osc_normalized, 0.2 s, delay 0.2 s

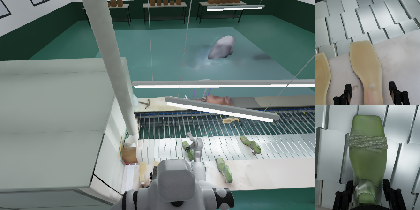R 487 -240 41, 25 6 -97, 21 -98 -1, 52. L 240 111 97, 69 -14 -71, -23 -97 -3, 65. Camera -95 79 1362, 68 0 -74, -2 -100 -2

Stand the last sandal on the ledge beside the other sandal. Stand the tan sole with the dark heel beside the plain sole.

[-0.002, 0.002, -0.002, 0.000, 0.000, 0.000, -0.27, 0.000, 0.000, 0.000, 0.000, 0.000, 0.000, -0.83]
